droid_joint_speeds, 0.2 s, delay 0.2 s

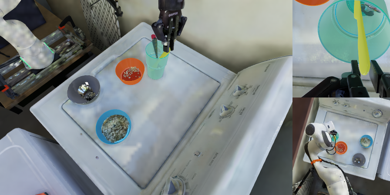R joints 15 30 21 -75 -35 105 49, 673 290 172, 27 -28 -92, 17 96 -24, 19. Camera 868 -42 544, -30 34 -89, 75 66 -1

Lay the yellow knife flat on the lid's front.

[0.01, 0.02, 0.00, 0.03, 0.01, -0.03, -0.02, 1.00]
